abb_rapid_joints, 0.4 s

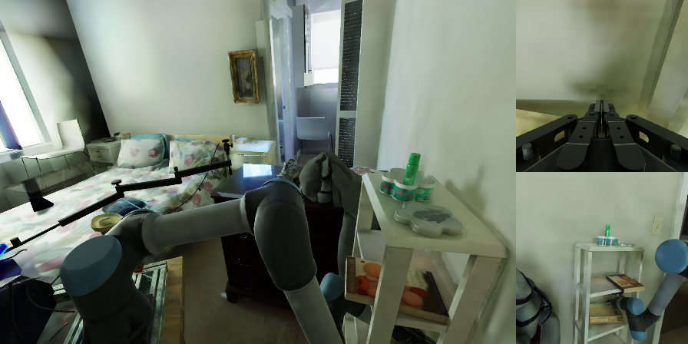R joints -201 -11 84 -226 -105 7, 762 -214 -138, 71 -54 -44, -61 -80 0, 1. Camera 272 -501 562, 22 90 -37, 96 -27 -9
MoveAbsJ [-200.9,-10.5,83.9,-226.1,-104.8,7.3], vmax, fine, tool0;
g_MoveTo 1.3;

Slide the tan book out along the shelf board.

MoveAbsJ [-197.7,-12.2,87.9,-225.3,-112.5,12.5], vmax, fine, tool0;
g_MoveTo 0.5;
